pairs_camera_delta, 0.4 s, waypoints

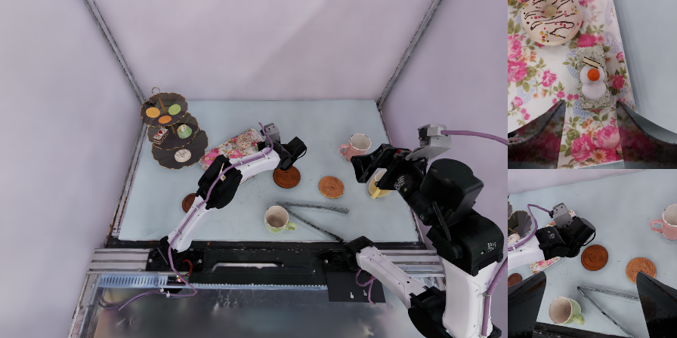R 281 -22 613, -19 -68 71, 95 5 30, 84. L 47 -71 1090, -39 -42 82, 90 -36 24, 46. Camera 951, -2 -51 -86

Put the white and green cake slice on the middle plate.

R: position x=+0 y=+0 z=+0 | L: position x=-8 y=-10 z=+26 rotation rx=+2.0 ry=+0.5 rz=-1.4 grip=-1
